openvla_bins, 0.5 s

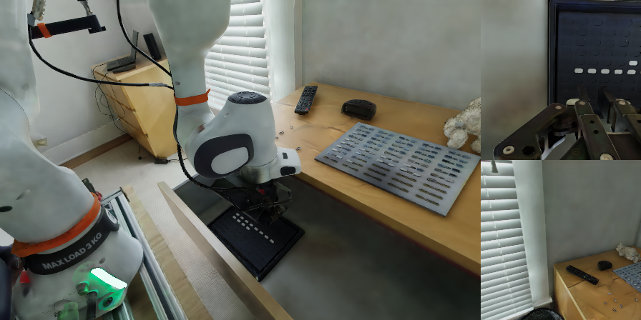R 71 154 626, 17 78 61, -69 -35 64, 18. Camera 407, -16 -78 -60

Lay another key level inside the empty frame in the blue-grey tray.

134 157 151 128 128 128 52
